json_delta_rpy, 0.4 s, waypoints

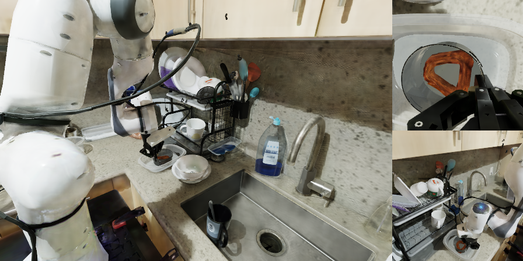R 411 300 45, 15 2 -99, -99 -8 -15, 3. Camera 8 -404 562, 63 66 -41, 73 -69 2

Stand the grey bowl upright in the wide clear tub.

{"arm": {"position": {"x": 1.2, "y": 0.5, "z": -0.9}, "rotation": {"roll": -0.5, "pitch": -0.2, "yaw": -0.2}, "grip": 0.32}}
